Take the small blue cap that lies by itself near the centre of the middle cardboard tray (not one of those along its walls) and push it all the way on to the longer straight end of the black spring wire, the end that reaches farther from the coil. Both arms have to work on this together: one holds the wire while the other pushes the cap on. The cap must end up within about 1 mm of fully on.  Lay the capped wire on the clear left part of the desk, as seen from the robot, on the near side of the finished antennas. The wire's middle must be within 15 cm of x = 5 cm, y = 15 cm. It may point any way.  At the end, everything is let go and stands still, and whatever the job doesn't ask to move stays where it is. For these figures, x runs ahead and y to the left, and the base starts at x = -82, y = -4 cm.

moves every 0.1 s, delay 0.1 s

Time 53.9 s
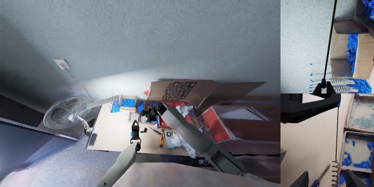C553 R513687316455589492494506600039e604642235 L485699320497514599498599486006e433646182 E500553

R540498487 L473503497489500500495
R540499484 L473501496489500500495e478491493
R529502488 L480501497492500500495e487493493
R524502491e513496484 L477503495489500499495
R523500493e512496485 L471505493483501498495
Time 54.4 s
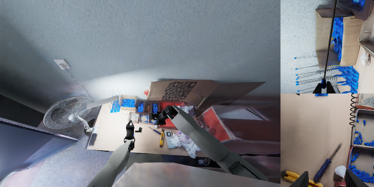C553 R529686309456590492494507600039e616639226 L474701318497533594500594467006e422642181 E500553

R515499495 L461505494482501499495
R510503498 L455506498483501501495
R506501502 L473505499490501500495
R505501504 L475506500490501500495
R504501504 L472510499485501498495
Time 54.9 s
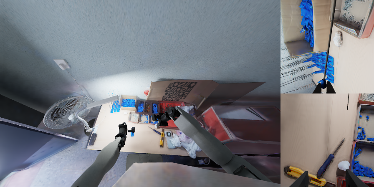C553 R532685307456590492494506600039e618638223 L459705315500559581501581441006e408637182 E500553

R504500504 L474506502490501500495
R503500502 L466503507491500501495
R502500502 L467510502485501499495
R502500502 L475508501489501499495
R502500502 L468505505490500501495
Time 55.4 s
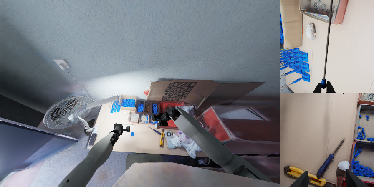C553 R532685307456590492494506600039e618638223 L448711313505577564503564423006e400633187 E500553

L466510501485500500495
L474506502489501500495
L468505506490500501495
L466510502486500499495
L473506503490500499495
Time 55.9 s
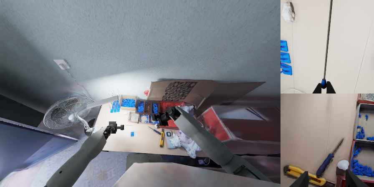C553 R532685307456590492495506600039e618638223 L436716313507589545502545410006e393630194 E500553

L468506505489500501495
L467509502485501500495
L472506505490500500495
L469505506490500500495
L467508502485500499495
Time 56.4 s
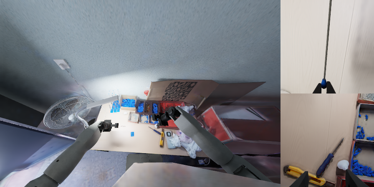C553 R532685307456590492495506600039e618638223 L422721312508597523501523403006e389627203 E500553

L472507503489500500495
L471507508493500500495
L471513504491500499495
L473514503492499500495
L479518505497499500495
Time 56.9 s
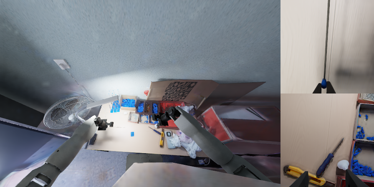C553 R532685307456590492495506600039e618638223 L409728311510599503500503400006e388627212 E500553

L486521504499499500495
L488523501
L490518501499499500495
L492511502
L494507505
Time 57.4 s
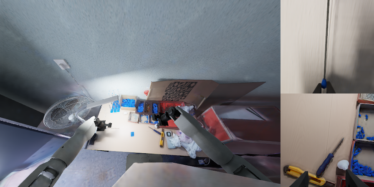C553 R532685307456590492495506600039e618638223 L403738310511599499501499400006e391630217 E500553

L496508505
L497508505
L497508502
L497506502
L497506503
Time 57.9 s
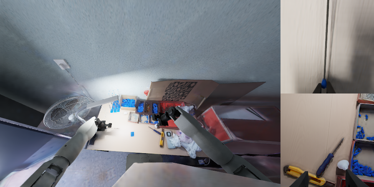C553 R532685307456590492495506600039e618638223 L402742311511599500501500400006e394631219 E500553

L497506503
L497504503
L498502502
L498500503
L498499503
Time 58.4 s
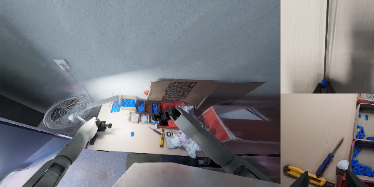C553 R532685307456590492495506600039e618638223 L402744311511599500501499400006e395632220 E500553

L498498503
L497498502
L497499502
L498499501
L499499501
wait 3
L499500500500500500525
L500500501500500500525
L500500501500500500519
hold
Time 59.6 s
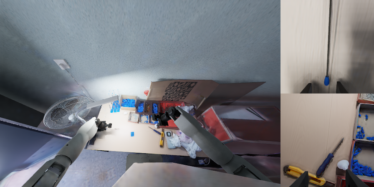C553 R532685307456590492495506600039e618638223 L402744312511599500501500400028e395632220 E500553

hold
hold
hold
L501495499
L501490499
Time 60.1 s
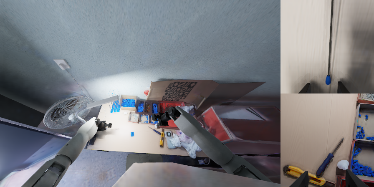C553 R532685307456590492495506600039e618638223 L401744312511599500501500400029e394632219 E500553

L506476495
L510465490
L520459482
L526458477
L520475481
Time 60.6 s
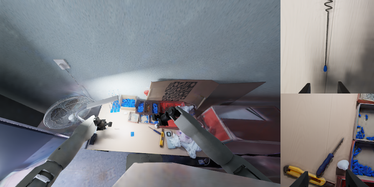C553 R532685307456590492495506600039e618638223 L407728310510599501502501400029e388627214 E500553

L508492489
L500502494
L500501496
L500500497
L500501497
L499501498
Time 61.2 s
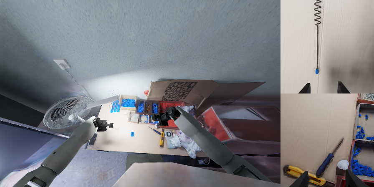C553 R532685307456590492495506600039e618638223 L411724307511599501501501400029e385625210 E500553

hold
hold
hold
hold
hold
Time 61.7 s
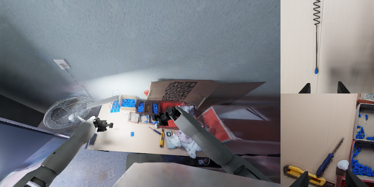C553 R532685307456590492495506600039e618638223 L411724307511599501501501400029e385625209 E500553

hold
hold
hold
hold
hold
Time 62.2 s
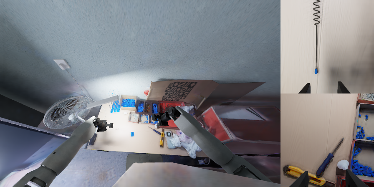C553 R532685307456590492495506600039e618638223 L411724307511599501501501400029e385625209 E500553

hold
hold
hold
hold
hold
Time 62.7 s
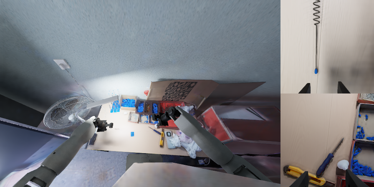C553 R532685307456590492495506600039e618638223 L411724307511599501501501400029e385625209 E500553

done
